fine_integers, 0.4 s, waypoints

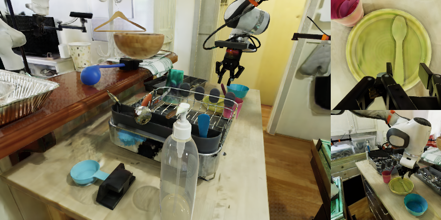R 507 -314 107, 10 33 -94, 95 -31 -1, 41. Camera 399 615 390, 36 -82 -44, -91 -42 3
50724,-31365,10669,-23515,-17026,-4113,4100

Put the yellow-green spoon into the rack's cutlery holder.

50379,-32047,9281,-23582,-17435,-3709,4111
